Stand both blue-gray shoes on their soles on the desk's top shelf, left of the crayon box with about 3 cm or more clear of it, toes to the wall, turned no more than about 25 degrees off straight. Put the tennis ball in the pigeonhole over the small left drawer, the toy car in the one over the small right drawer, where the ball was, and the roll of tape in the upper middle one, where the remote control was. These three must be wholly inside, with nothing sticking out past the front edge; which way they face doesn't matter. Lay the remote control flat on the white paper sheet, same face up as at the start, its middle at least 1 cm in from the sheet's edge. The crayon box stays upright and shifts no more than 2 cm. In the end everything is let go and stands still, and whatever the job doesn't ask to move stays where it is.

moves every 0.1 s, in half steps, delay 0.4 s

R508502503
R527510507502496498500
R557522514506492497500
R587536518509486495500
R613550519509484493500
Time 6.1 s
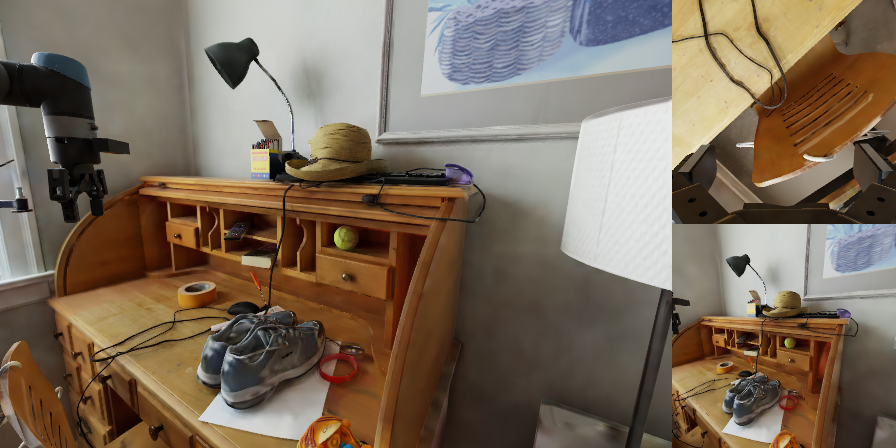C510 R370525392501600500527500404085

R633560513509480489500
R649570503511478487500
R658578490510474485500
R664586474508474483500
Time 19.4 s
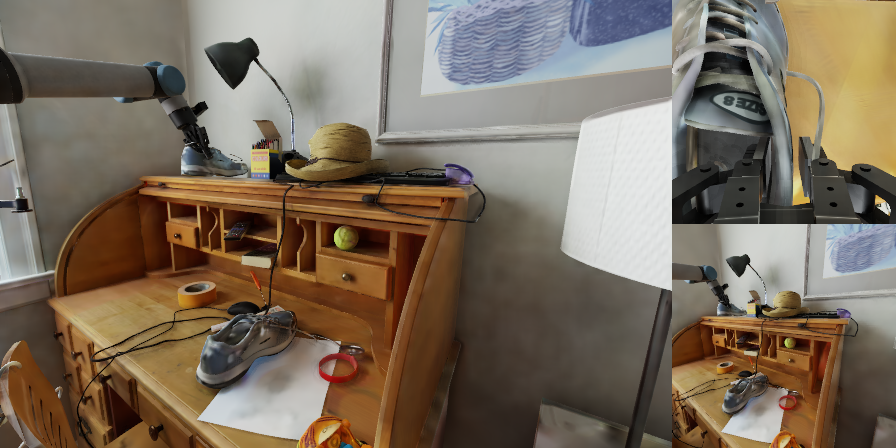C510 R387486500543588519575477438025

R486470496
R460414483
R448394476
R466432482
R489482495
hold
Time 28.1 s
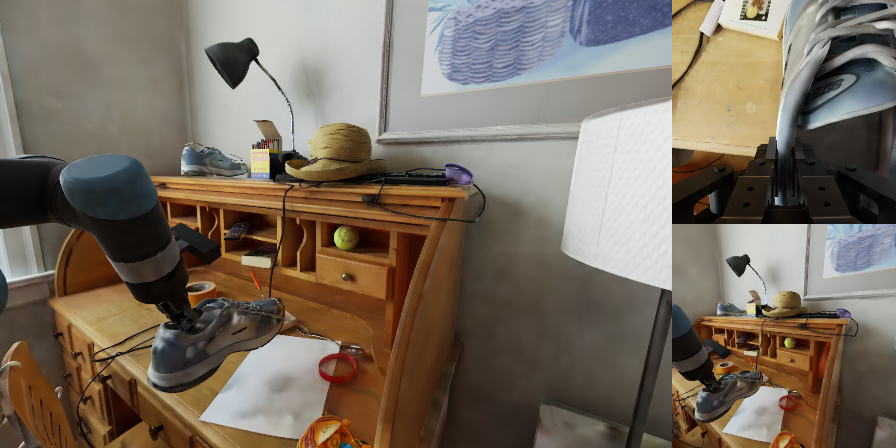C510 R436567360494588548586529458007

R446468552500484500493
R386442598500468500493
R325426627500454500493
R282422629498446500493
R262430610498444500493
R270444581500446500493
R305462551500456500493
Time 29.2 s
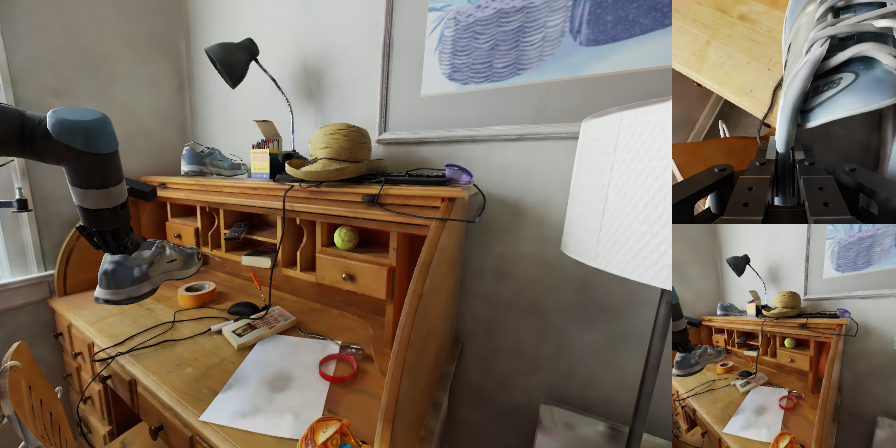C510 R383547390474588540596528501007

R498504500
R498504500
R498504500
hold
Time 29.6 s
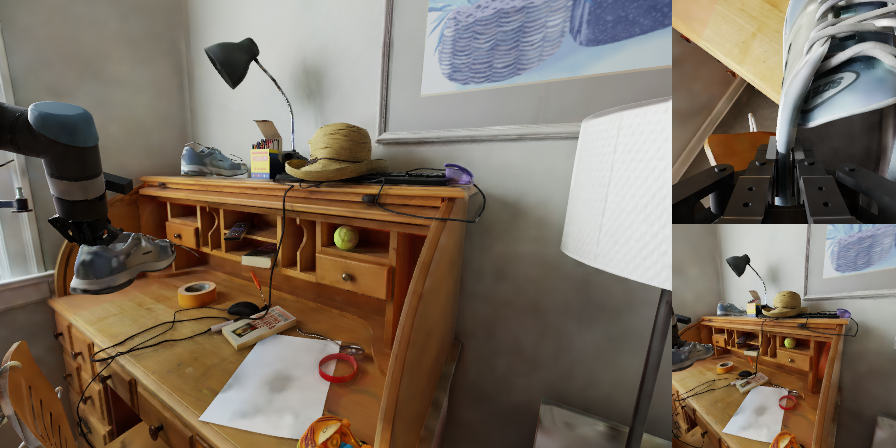C510 R371545392471588537596528510007

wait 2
R499496506
R500478522498500500494
R497452544496496498494
R490424567494494497494
R480404590492492495494
R463388611492492495494
R443376628494492495494
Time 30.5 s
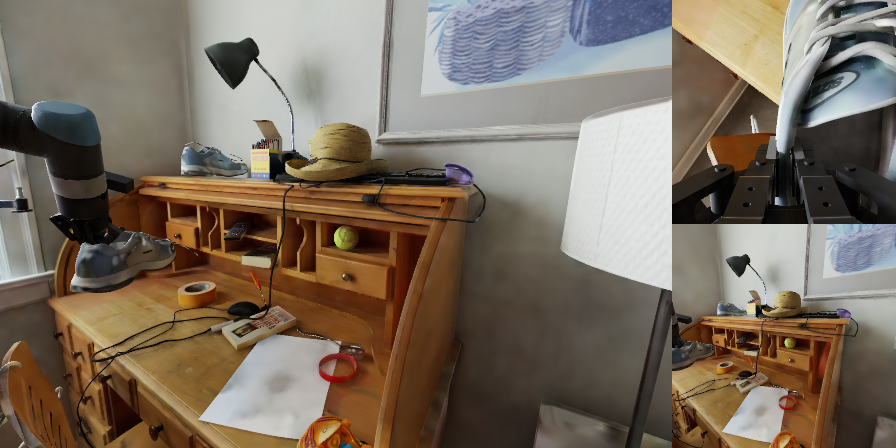C510 R370543394470588536595528510006

R420368636496492496494
R396364639498490496494
R374366635500490496494
R357372623500492498494
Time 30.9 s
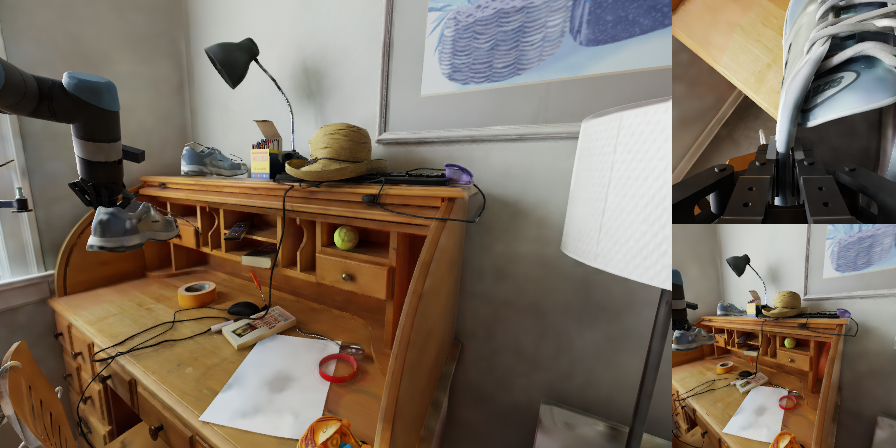C510 R366525411471590531596526513006

R349382604502492500494
R352396584502492502494
R366414563504494502494
R393434542
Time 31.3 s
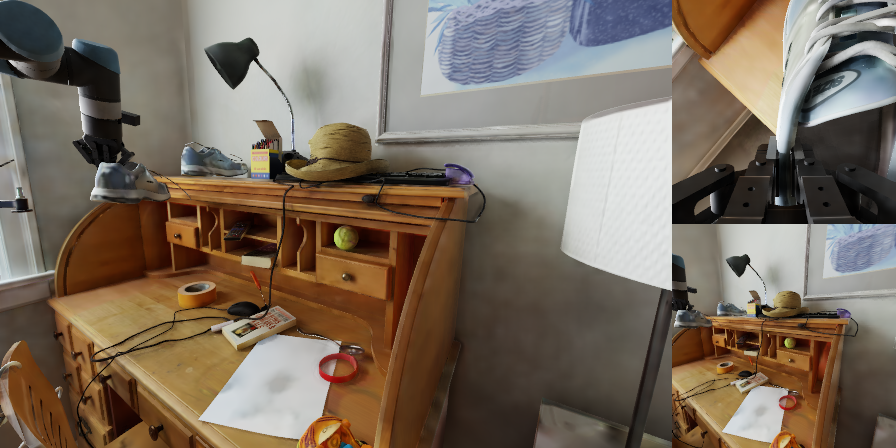C510 R346501436471591529595524519006

R433458525
R473480511
R494494503
hold
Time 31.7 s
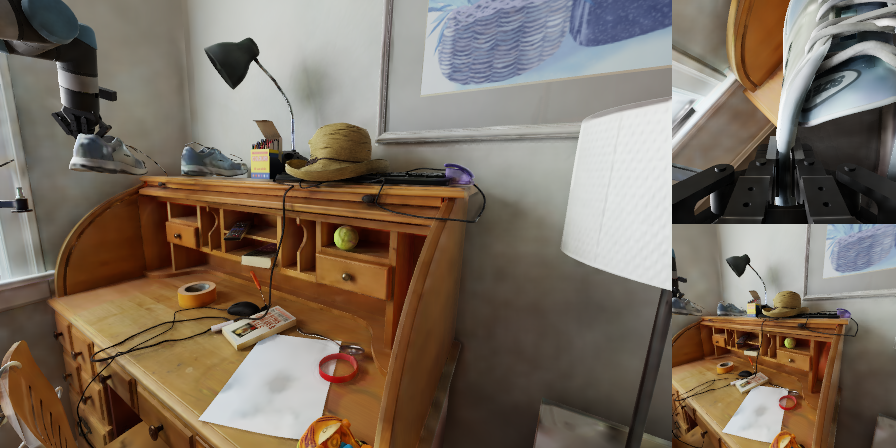C510 R320483451469591528594525523006

hold
hold
hold
hold
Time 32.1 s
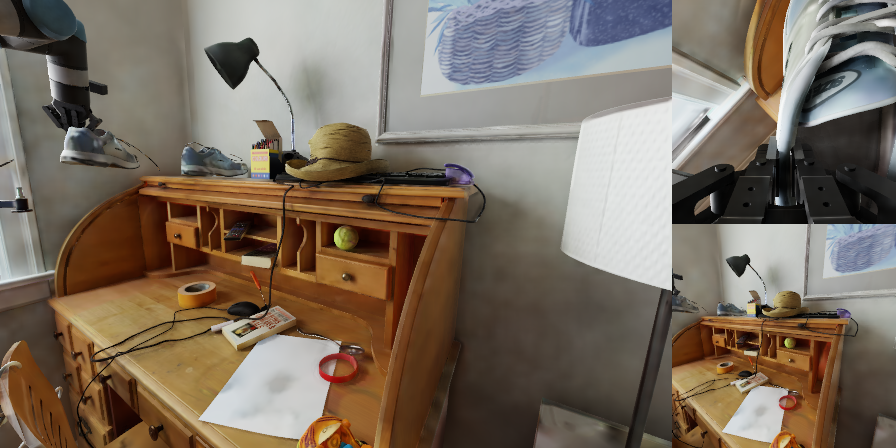C510 R314480453469590529594525523006

hold
R510494517500502498494
R535486564501514494494
R566480628501528490494
R590480683504544486494
R603488715508552487494
R602498723511556487494
R591510707513552491494
R570516669513544493494
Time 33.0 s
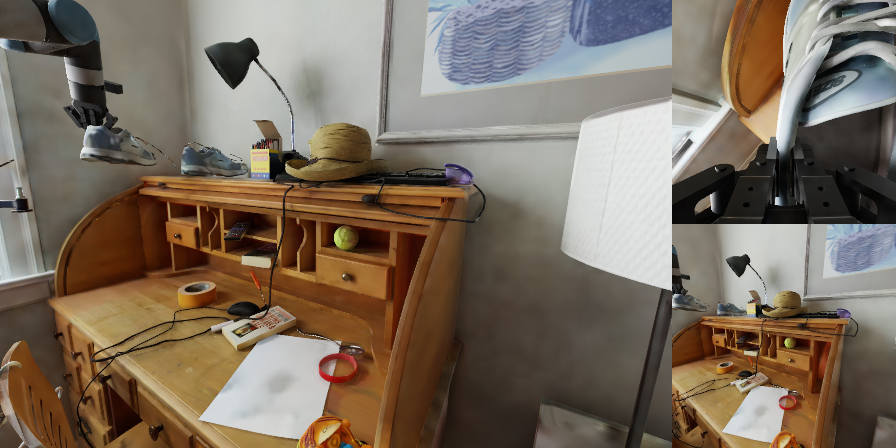C510 R322477468476592532597521512006

R544516608508528497494
R519510548504514498494
R505506513
hold
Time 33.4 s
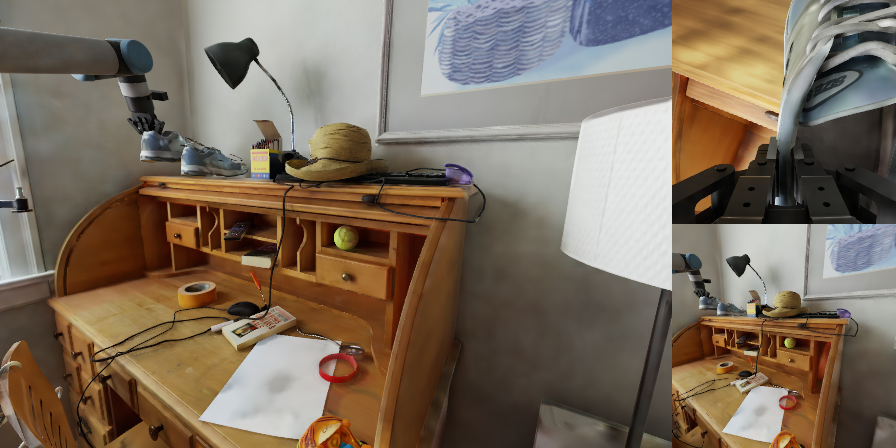C510 R339476506496590544597514481006

hold
hold
R505520511496500504494
R515554528487498511494
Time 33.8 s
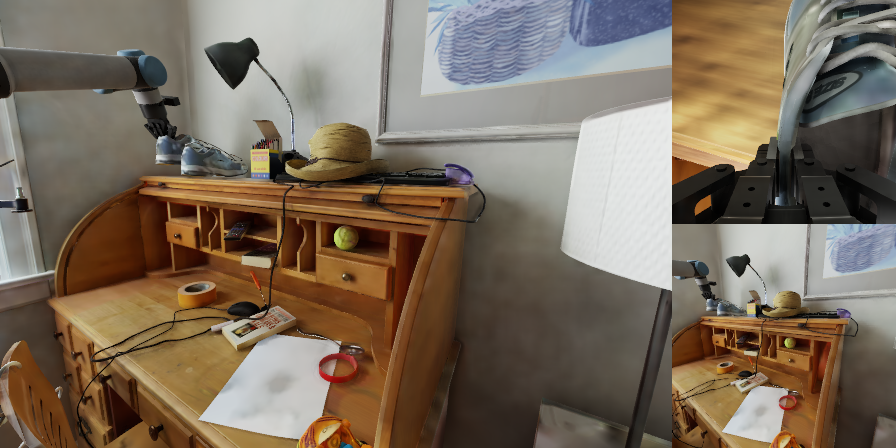C510 R343477516501588547595514472006

R520568534484500514494
R515546524489500509494
R507516507
hold
hold
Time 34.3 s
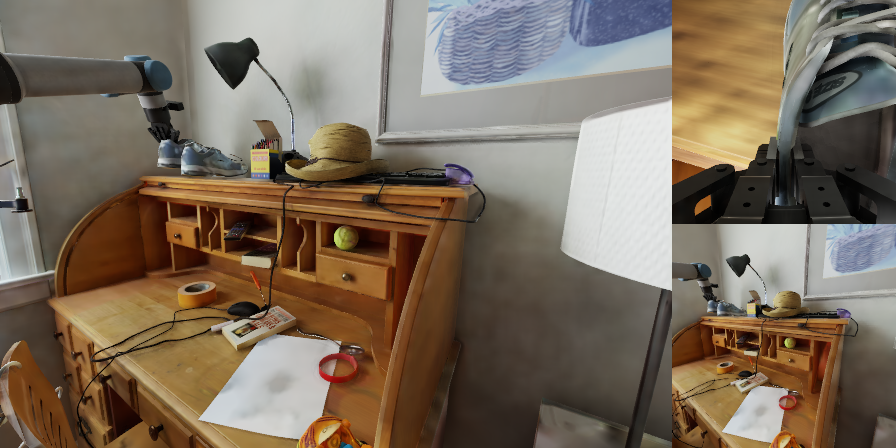C510 R345483519498590543595516472006

hold
hold
R500500500500500500526
R500500500500500500526
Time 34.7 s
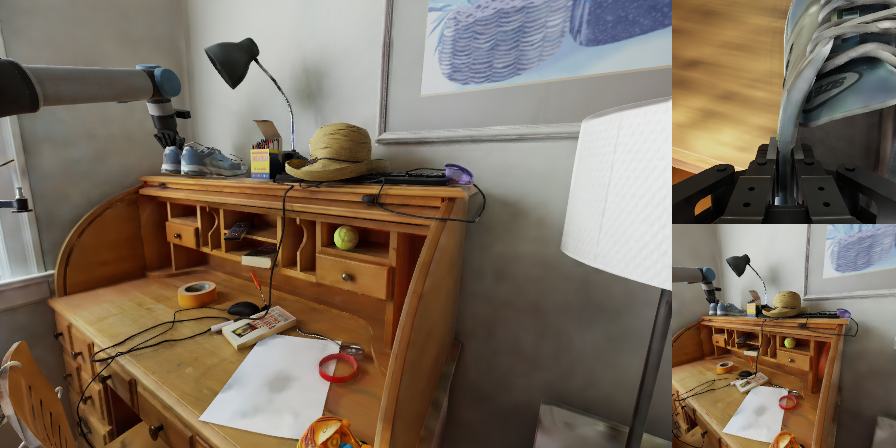C510 R346487521495592540594517471006

R500500500500500500526
R500500500500500500514
hold
hold
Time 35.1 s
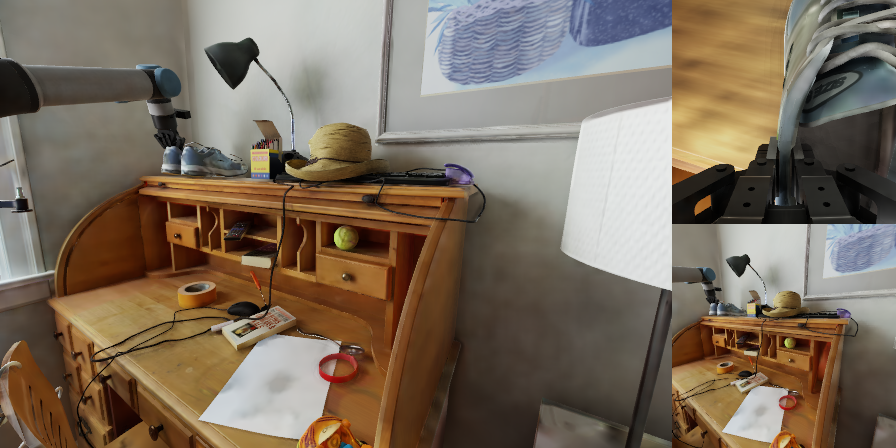C510 R346487521495592540594517471012

hold
R503468488
R506410464
R505390452
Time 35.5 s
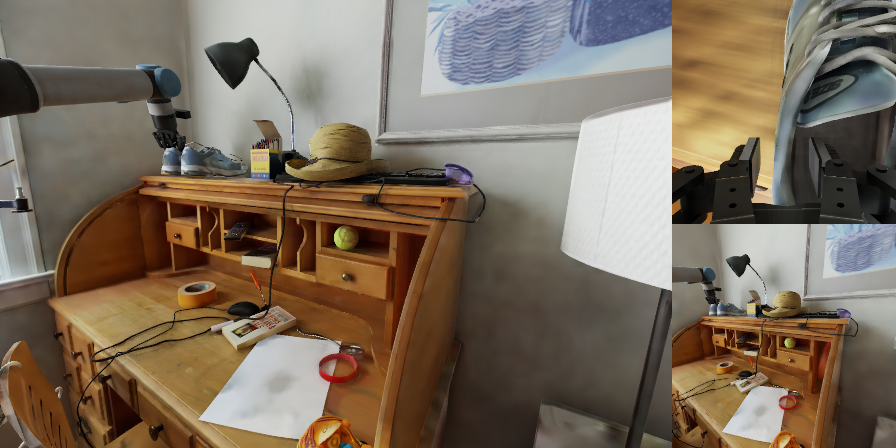C510 R346487521495592540594517471032

R502428466
R499476488
R500494498
R500496498
hold
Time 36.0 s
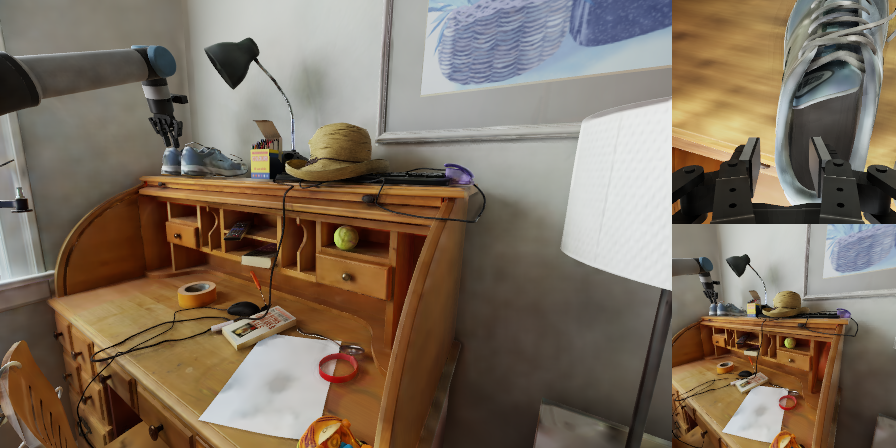C510 R347473515495592540594517471032

hold
hold
hold
R500498498500500500540
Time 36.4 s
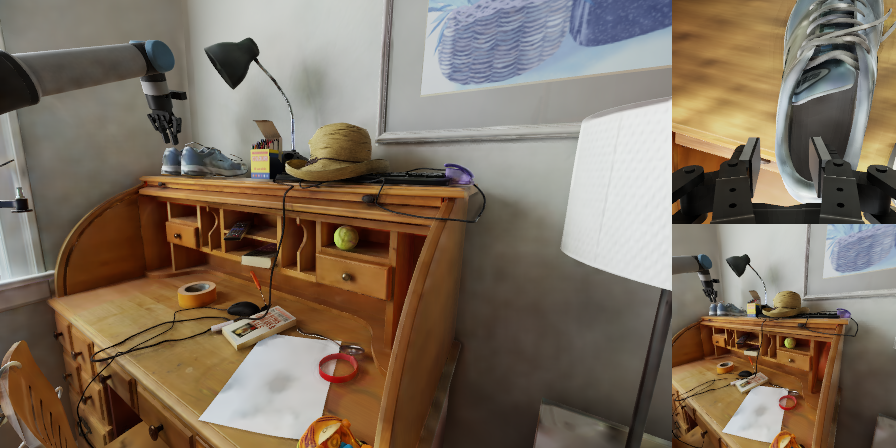C510 R347472514495592540594517471032

R500498498500500500540
R500498498500500500540
R500498500500500500529
R500500500500500500516
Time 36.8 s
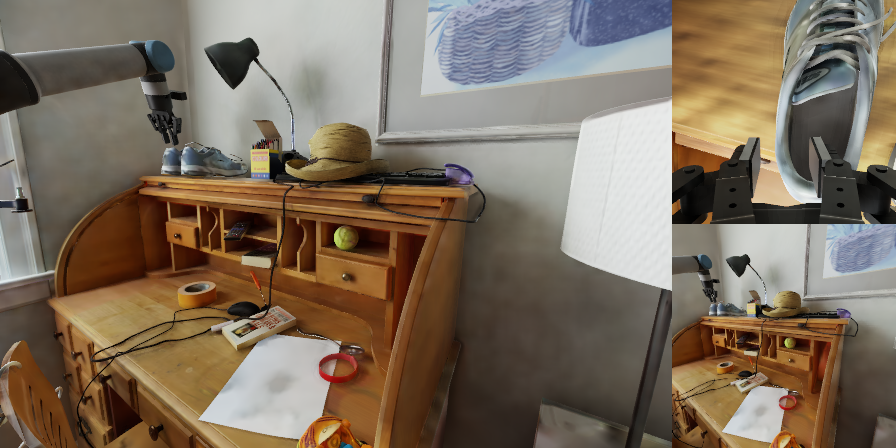C510 R347472514495592540594517471033

hold
hold
hold
hold
